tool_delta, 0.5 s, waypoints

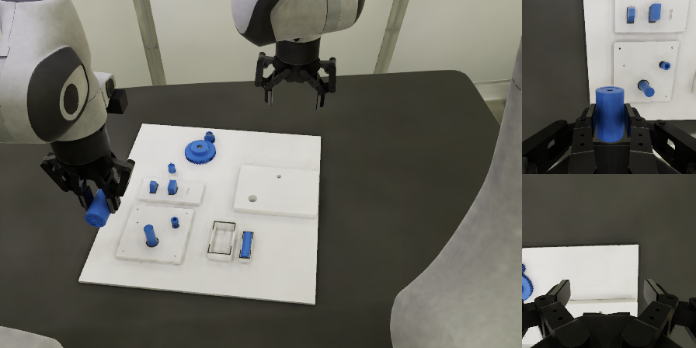R 61 582 715, 0 100 0, 99 0 -13, 83. L -250 579 474, -1 100 -6, 99 0 -12, 30. Camera 702, 0 74 67, 100 0 0

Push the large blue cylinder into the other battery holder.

R499503495501499498500 L497575499500498498470
